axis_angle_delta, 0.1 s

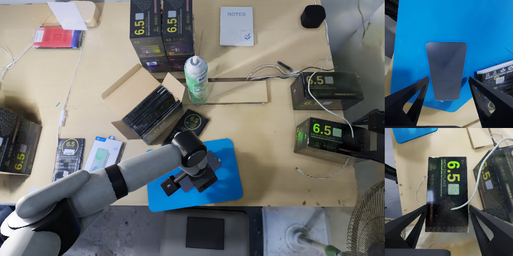R 448 -399 113, 9 53 -84, 98 -17 0, 89. L 344 54 21, 0 2 -100, 77 64 1, 83. Camera 267 35 750, 29 5 -96, 6 -100 -4

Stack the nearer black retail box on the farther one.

right position: -0.1 0.2 -0.3; rotation: 0.86 0.36 0.37 0.3
left position: 0.0 0.0 0.0; rotation: -0.40 0.80 -0.44 0.2; gripper: 8.3
